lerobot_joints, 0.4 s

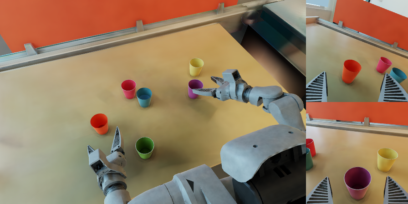R joints -94 -20 22 -147 18 -66 24, 505 -250 126, 80 28 -52, 33 -94 0, 119. L joints 140 -18 -9 -166 -16 31 -11, 357 263 169, 93 1 -37, 13 -94 31, 119. Camera -57 209 903, 56 -20 -80, -34 -94 0
{"right_j1.pos": -93.5, "right_j2.pos": -20.4, "right_j3.pos": 21.5, "right_j4.pos": -146.8, "right_j5.pos": 17.9, "right_j6.pos": -65.7, "right_j7.pos": 23.8, "right_grip.pos": 99, "left_j1.pos": 140.3, "left_j2.pos": -17.8, "left_j3.pos": -9.2, "left_j4.pos": -166.3, "left_j5.pos": -16.5, "left_j6.pos": 30.7, "left_j7.pos": -11.3, "left_grip.pos": 99}

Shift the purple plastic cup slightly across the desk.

{"right_j1.pos": -90.5, "right_j2.pos": -20.9, "right_j3.pos": 15.5, "right_j4.pos": -139.3, "right_j5.pos": 15.9, "right_j6.pos": -60.6, "right_j7.pos": 21.3, "right_grip.pos": 99, "left_j1.pos": 140.3, "left_j2.pos": -17.8, "left_j3.pos": -9.2, "left_j4.pos": -166.3, "left_j5.pos": -16.5, "left_j6.pos": 30.7, "left_j7.pos": -11.3, "left_grip.pos": 99}
